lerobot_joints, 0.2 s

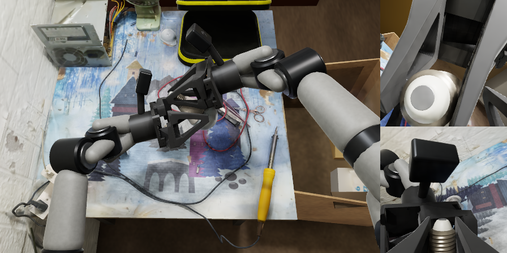R joints -52 19 -53 -52 48 17 -74, 520 22 179, -18 92 -35, 86 -3 -51, 25. L joints 5 2 -2 -105 19 51 -63, 495 -27 152, 28 -96 0, -67 -20 71, 79. Camera 219 -26 711, 40 2 -91, 2 -100 -2
{"right_j1.pos": -51.7, "right_j2.pos": 19.1, "right_j3.pos": -52.7, "right_j4.pos": -52.3, "right_j5.pos": 48.2, "right_j6.pos": 17.5, "right_j7.pos": -73.5, "right_grip.pos": 27, "left_j1.pos": 5.4, "left_j2.pos": 2.0, "left_j3.pos": -2.3, "left_j4.pos": -104.6, "left_j5.pos": 19.2, "left_j6.pos": 51.5, "left_j7.pos": -62.9, "left_grip.pos": 88}

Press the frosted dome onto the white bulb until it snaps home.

{"right_j1.pos": -51.6, "right_j2.pos": 19.0, "right_j3.pos": -52.5, "right_j4.pos": -52.3, "right_j5.pos": 48.3, "right_j6.pos": 17.1, "right_j7.pos": -73.9, "right_grip.pos": 0, "left_j1.pos": 5.8, "left_j2.pos": 2.2, "left_j3.pos": -2.2, "left_j4.pos": -104.9, "left_j5.pos": 19.2, "left_j6.pos": 52.0, "left_j7.pos": -62.8, "left_grip.pos": 89}
